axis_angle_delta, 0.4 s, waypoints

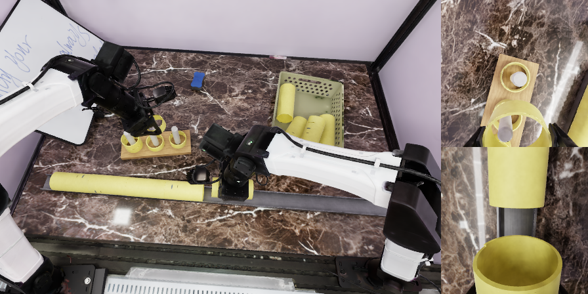R 210 -28 71, -2 20 -98, 100 -7 -3, 52. L 374 165 136, 9 -44 -89, -92 -37 9, 52. Camera 0 5 724, 45 -3 -89, -2 -100 2

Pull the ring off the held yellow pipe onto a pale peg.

right position: -0.2 0.8 -0.4; rotation: -0.72 -0.49 -0.49 2.9; gripper: 1.2
left position: 0.4 1.8 -0.7; rotation: 1.00 0.00 0.06 9.0; gripper: 1.1
